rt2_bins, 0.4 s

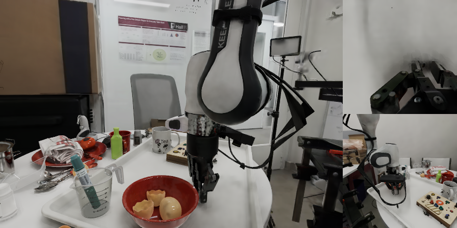R 449 58 20, 0 0 -100, -65 76 0, 22. Camera 344 485 306, 39 -90 -18, -92 -40 2

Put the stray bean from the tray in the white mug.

0 128 128 128 128 128 128 186
